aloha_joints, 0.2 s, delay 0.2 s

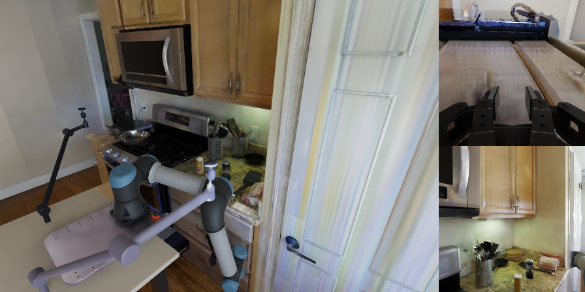R joints -249 9 66 -63 -57 83, 359 -187 -271, 22 96 17, -5 -16 99, 30. Camera -402 -888 790, 71 57 -40, 63 -78 0
[-4.352, 0.149, 1.156, -1.098, -0.993, 1.450, 0.35]

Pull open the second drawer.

[-4.345, 0.191, 1.116, -1.105, -0.969, 1.500, 0.35]
